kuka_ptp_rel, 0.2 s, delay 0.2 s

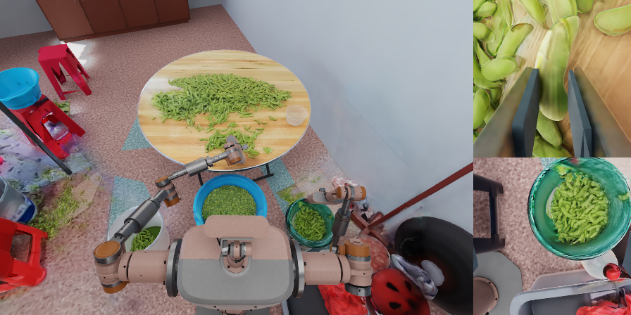R joints 121 -72 -79 -122 20 137 1, 376 -422 8, 31 -1 -95, -3 -100 0, 78. L joints -148 -103 159 -61 -27 73 0, 665 -29 33, 50 -21 -84, -83 -42 -38, 15. Camera -158 7 1156, 57 -1 -82, 0 -100 2

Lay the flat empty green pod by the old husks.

L: PTP_REL {A1 -0.33, A2 -0.49, A3 0.85, A4 0.67, A5 -0.63, A6 -0.96, A7 -1.49}
L: GRIP(12.8)
